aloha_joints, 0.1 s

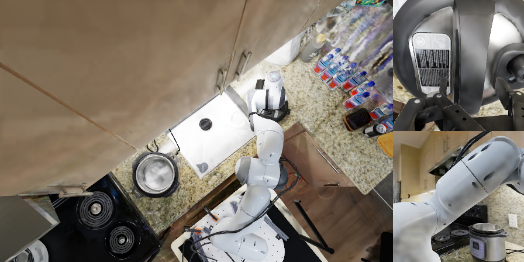R joints -57 55 3 -63 -20 119 101, 386 -677 239, -22 -15 -96, 55 -83 0, 60. Camera 300 -9 1690, 17 -14 -98, -64 -77 0
[-1.003, 0.963, 0.044, -1.095, -0.344, 2.073, 1.757, 0.80]

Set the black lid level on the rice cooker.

[-1.003, 0.967, 0.044, -1.093, -0.351, 2.070, 1.759, 0.81]
